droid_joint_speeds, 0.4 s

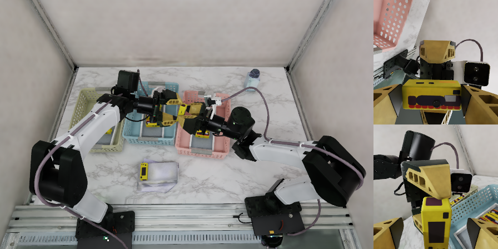R joints 37 80 31 53 -28 29, 283 -1 250, 44 89 7, 81 -37 -45, 71. L joints -21 94 71 -23 68 -70, 295 15 246, -11 -96 -26, 38 -28 88, 60. Camera -118 41 856, 50 -7 -86, -11 -99 1

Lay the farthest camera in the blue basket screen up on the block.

[-0.01, 0.00, 0.01, -0.01, -0.02, -0.01, 0.67, 0.00, 0.00, 0.00, 0.00, 0.00, 0.00, 0.47]
